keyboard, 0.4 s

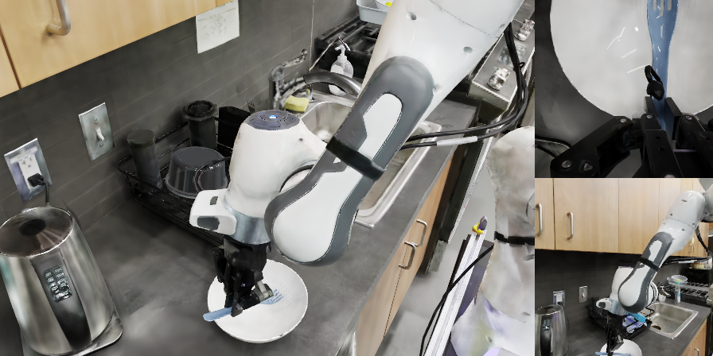R -55 628 483, -17 98 -8, 63 5 -78, 15. Camera 726, 0 60 80, 100 0 0

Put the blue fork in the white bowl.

> r1 x14
